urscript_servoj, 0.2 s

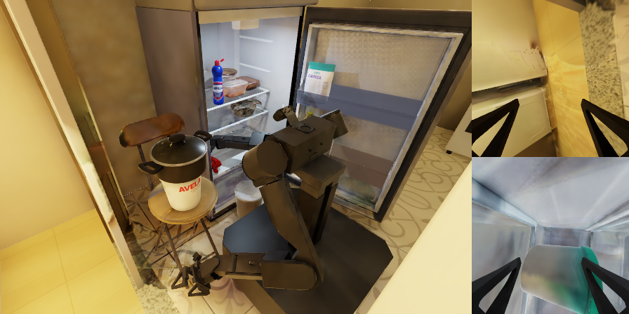R joints -52 -3 42 -37 60 7 -1, 709 40 438, 85 46 -25, 22 11 97, 99. L joints -46 -9 35 102 -41 -4 -31, 40 558 298, 32 80 -50, -19 -47 -86, 99. Camera -443 701 1224, 63 -53 -56, -64 -77 0
servoj([-0.9073, -0.0521, 0.7354, -0.6485, 1.0385, 0.1293, -0.0241]) # right
rq_move(2) # right
servoj([-0.8036, -0.1566, 0.6156, 1.7851, -0.7094, -0.0711, -0.5414]) # left
rq_move(3) # left

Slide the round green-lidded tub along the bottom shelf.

servoj([-0.9178, -0.0653, 0.7459, -0.6161, 1.0415, 0.1257, -0.0482]) # right
rq_move(0) # right
rq_move(1) # left
